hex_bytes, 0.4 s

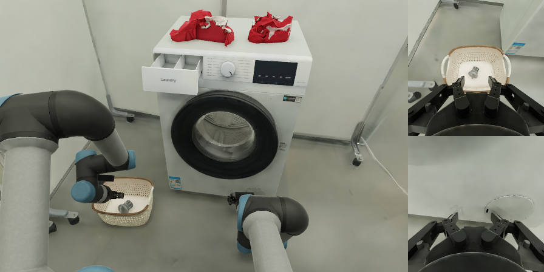R 200 1129 856, 3 46 89, 100 0 -3, 85. L -422 960 725, 4 82 57, 100 0 -7, 60. Camera 1218, 0 64 77, 100 0 0

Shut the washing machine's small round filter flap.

80A7F37168008008000008008008008008008004B2
